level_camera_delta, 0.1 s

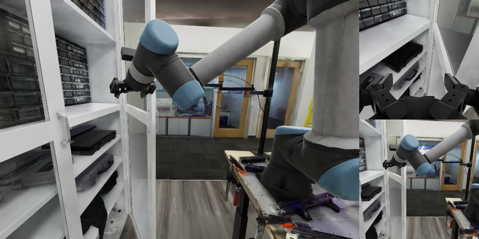R -189 26 525, -51 47 72, 82 0 58, 85. Camera 371, 1 21 98, 100 -4 0

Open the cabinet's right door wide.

R507503509500500499500
